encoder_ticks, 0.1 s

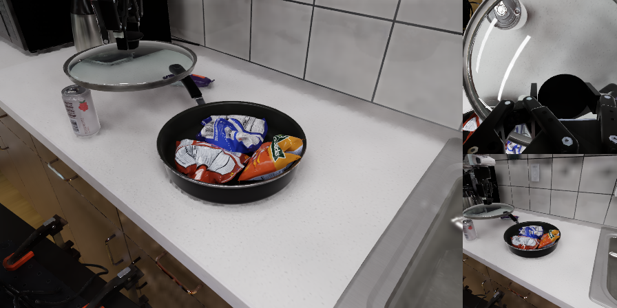R joints 14 2 2 -123 -1 123 80, 513 145 182, -4 -1 -100, 91 41 -4, 59. Camera 37 -425 423, 67 44 -60, 55 -83 0
2203,2073,2075,645,2039,3453,2958,59

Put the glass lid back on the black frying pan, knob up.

2178,2035,2049,590,2039,3494,2908,18
